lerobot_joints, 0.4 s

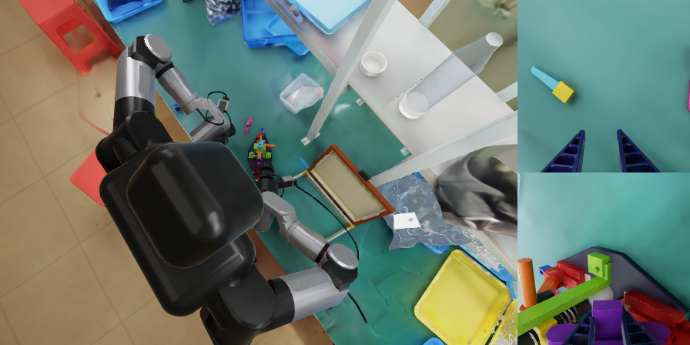R joints -62 -35 98 -116 4 53 79, 288 84 67, 49 52 -70, -45 -54 -71, 22. L joints -48 74 -87 -132 28 82 -39, 242 332 55, 28 36 -89, 65 -75 -10, 28. Camera 118 -109 1044, 13 19 -97, 81 -58 0
{"right_j1.pos": -61.8, "right_j2.pos": -34.9, "right_j3.pos": 97.7, "right_j4.pos": -115.6, "right_j5.pos": 3.5, "right_j6.pos": 52.6, "right_j7.pos": 79.4, "right_grip.pos": 21, "left_j1.pos": -47.9, "left_j2.pos": 73.8, "left_j3.pos": -86.7, "left_j4.pos": -132.5, "left_j5.pos": 27.6, "left_j6.pos": 82.4, "left_j7.pos": -38.9, "left_grip.pos": 27}

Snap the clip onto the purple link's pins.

{"right_j1.pos": -61.8, "right_j2.pos": -34.9, "right_j3.pos": 97.7, "right_j4.pos": -115.6, "right_j5.pos": 3.5, "right_j6.pos": 52.6, "right_j7.pos": 79.4, "right_grip.pos": 0, "left_j1.pos": -58.4, "left_j2.pos": 60.7, "left_j3.pos": -101.9, "left_j4.pos": -125.3, "left_j5.pos": 8.2, "left_j6.pos": 89.1, "left_j7.pos": -46.8, "left_grip.pos": 26}
